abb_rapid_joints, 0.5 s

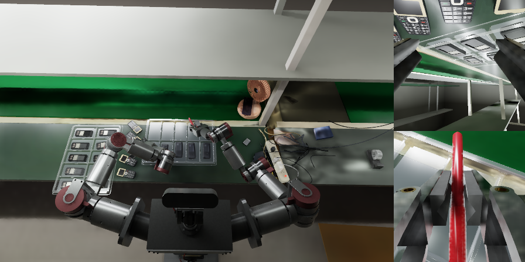R joints 156 -102 -102 -48 1 69 11, 594 -1 77, 63 28 -72, 42 -91 1, 12. L joints 1 87 28 -87 -74 111 16, 434 365 88, 39 72 -58, -88 48 1, 69. Camera -163 -8 1319, 50 -1 -87, 1 -100 2
T_ROB_R: MoveAbsJ [155.7,-102.2,-101.7,-48.0,1.4,68.6,11.2], vmax, fine, tool0;
T_ROB_R: g_MoveTo 12.0;
T_ROB_L: MoveAbsJ [1.0,87.3,27.6,-87.5,-74.5,110.9,16.1], vmax, fine, tool0;
T_ROB_L: g_MoveTo 68.8;

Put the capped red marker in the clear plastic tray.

T_ROB_R: MoveAbsJ [154.1,-102.2,-102.6,-44.9,1.3,64.0,11.9], vmax, fine, tool0;
T_ROB_R: g_MoveTo 6.2;
T_ROB_L: g_MoveTo 69.6;
